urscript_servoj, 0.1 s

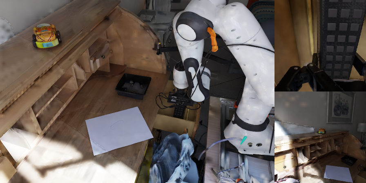R joints 4 42 -35 -153 -25 194 91, 286 -247 -87, -8 -28 -96, 100 0 -9, 60. Camera 266 716 803, 22 -73 -65, -96 -29 0
servoj([0.0713, 0.7305, -0.6183, -2.6730, -0.4413, 3.3837, 1.5957])
rq_move(69)

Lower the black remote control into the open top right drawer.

servoj([0.0355, 0.8085, -0.5773, -2.6234, -0.4296, 3.4171, 1.6142])
rq_move(193)
